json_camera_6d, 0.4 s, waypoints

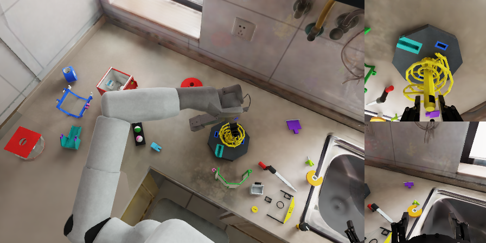R 545 315 739, 13 -78 61, 99 10 -8, 70. L 199 32 954, 24 36 90, -15 -90 41, 30. Camera 1024, 0 -41 -91
{"right": {"position": [0.545, 0.315, 0.739], "rotation": [-0.002, -0.614, -0.789, 0.992, 0.100, -0.080], "gripper": 0.070}, "left": {"position": [0.199, 0.032, 0.954], "rotation": [-0.958, 0.237, 0.162, -0.154, -0.900, 0.407], "gripper": 0.030}}

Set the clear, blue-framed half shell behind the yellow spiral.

{"right": {"position": [0.545, 0.315, 0.739], "rotation": [-0.002, -0.614, -0.789, 0.992, 0.100, -0.080], "gripper": 0.070}, "left": {"position": [0.174, 0.005, 0.916], "rotation": [-0.906, 0.373, 0.200, -0.221, -0.820, 0.528], "gripper": 0.021}}
